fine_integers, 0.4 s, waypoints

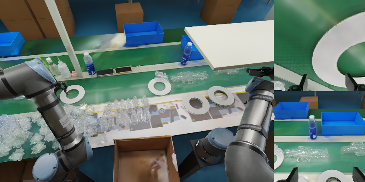R 260 -660 429, 84 0 -54, 0 -100 1, 88. L 553 504 44, -37 -34 -86, 67 -74 0, 66. Camera -221 47 960, 63 -10 -77, -16 -99 0
25967,-65959,42927,27522,19,15040,8759,55272,50385,4443,26741,10274,-7212,6610

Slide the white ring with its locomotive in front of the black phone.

25967,-65959,42929,27522,19,15040,8760,55156,48562,9523,29936,7038,-2282,6624
